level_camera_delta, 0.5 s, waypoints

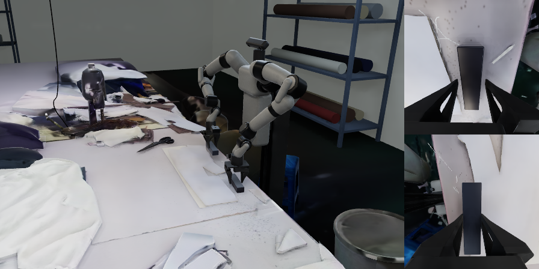R 55 751 1874, 7 94 -33, -97 -1 -24, 34. L 158 799 1554, -2 100 0, 98 2 21, 55. Camera 822, 0 34 94, 100 0 0

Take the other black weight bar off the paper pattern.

R522511548501494499466 L500500500500500499501
